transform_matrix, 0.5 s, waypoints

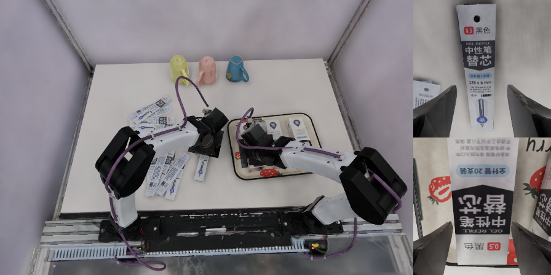R 235 -139 36, 47 5 -88, 13 -99 1, 73. L 269 43 37, 31 -9 -95, -27 -96 0, 59. Camera -115 39 907, 46 0 -89, -3 -100 -1
right matrix: 0.871 0.133 0.473 0.235 0.122 -0.991 0.055 -0.139 0.476 0.010 -0.879 0.036; gripper: 0.073
left matrix: 0.911 -0.271 0.311 0.269 -0.258 -0.962 -0.086 0.043 0.322 -0.002 -0.947 0.037; gripper: 0.059

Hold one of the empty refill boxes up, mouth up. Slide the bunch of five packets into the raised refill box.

left matrix: 0.956 -0.264 0.125 0.326 -0.262 -0.964 -0.037 0.027 0.130 0.002 -0.992 0.041; gripper: 0.060
